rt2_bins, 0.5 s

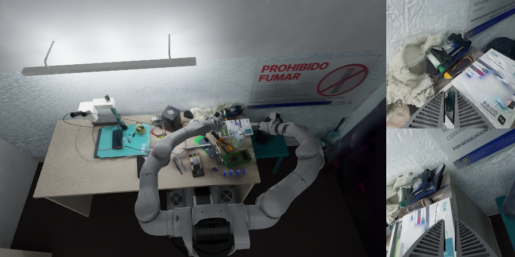R 676 -390 57, 59 38 -71, -8 -85 -52, 19. L 708 -172 58, 53 -45 -72, -65 -76 0, 16. Camera -146 49 1367, 53 -1 -85, -6 -100 -2

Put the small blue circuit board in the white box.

0 128 128 128 128 128 128 217 129 127 110 128 128 128 225
